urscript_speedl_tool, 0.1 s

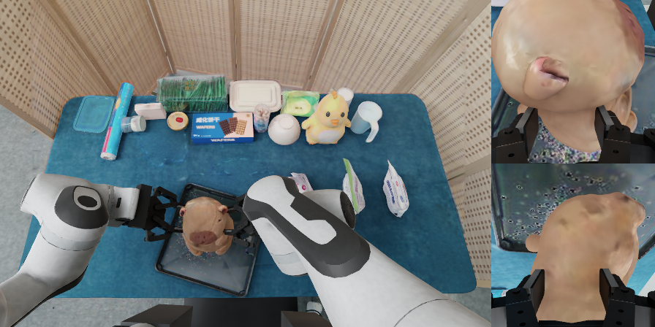R -43 718 106, -70 72 4, -7 -1 -100, 45. L -173 715 113, 70 71 -4, -6 0 -100, 45. Camera 869, 0 94 35, 100 0 0

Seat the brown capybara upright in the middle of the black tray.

speedl(in_tool([0.064, 0.038, 0.024, 0.00, 0.00, 0.00]), a=5) # right
rq_move(120) # right
speedl(in_tool([-0.027, 0.041, 0.064, 0.00, 0.00, 0.00]), a=5) # left
rq_move(120) # left
